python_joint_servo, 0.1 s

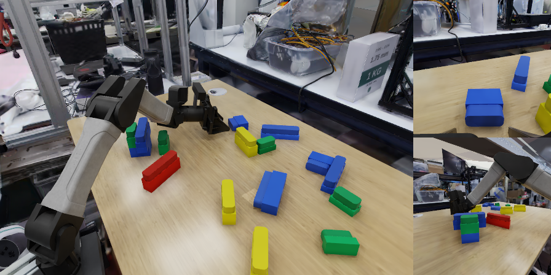R joints 42 148 102 29 51 14, 551 321 21, 97 -18 -18, -19 -98 -1, 72. Camera 161 -406 514, 34 76 -55, 90 -43 -5
arm.servo_j([0.726, 2.578, 1.779, 0.504, 0.891, 0.239])
arm.gripper.move(0.072)

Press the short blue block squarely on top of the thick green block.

arm.servo_j([0.721, 2.593, 1.814, 0.490, 0.898, 0.215])
